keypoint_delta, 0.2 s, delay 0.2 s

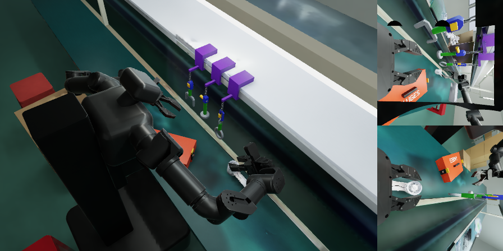R 227 1202 789, -47 68 57, 78 1 63, 53. L -72 1119 1058, 80 43 -41, -46 0 -89, 54. Camera 1292, 0 76 65, 100 1 0

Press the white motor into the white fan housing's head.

R489486515522522489505521477 L500500500498500496502500504
